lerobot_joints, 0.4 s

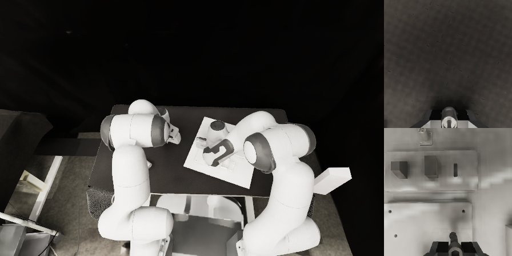R joints 11 26 12 -135 -17 160 100, 455 -33 45, 1 0 -100, -28 -96 0, 12. L joints 4 33 -2 -127 4 160 59, 535 259 17, 0 0 -100, -27 -96 0, 13. Camera -145 49 1152, 57 4 -82, 7 -100 1
{"right_j1.pos": 10.5, "right_j2.pos": 26.4, "right_j3.pos": 12.2, "right_j4.pos": -134.9, "right_j5.pos": -17.4, "right_j6.pos": 160.3, "right_j7.pos": 99.5, "right_grip.pos": 15, "left_j1.pos": 3.7, "left_j2.pos": 32.8, "left_j3.pos": -2.4, "left_j4.pos": -127.4, "left_j5.pos": 4.1, "left_j6.pos": 160.1, "left_j7.pos": 58.7, "left_grip.pos": 16}

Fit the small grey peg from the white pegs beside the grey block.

{"right_j1.pos": 10.6, "right_j2.pos": 27.1, "right_j3.pos": 12.2, "right_j4.pos": -134.0, "right_j5.pos": -17.4, "right_j6.pos": 159.9, "right_j7.pos": 99.5, "right_grip.pos": 0, "left_j1.pos": 3.7, "left_j2.pos": 32.8, "left_j3.pos": -2.4, "left_j4.pos": -127.4, "left_j5.pos": 4.1, "left_j6.pos": 160.1, "left_j7.pos": 58.7, "left_grip.pos": 0}
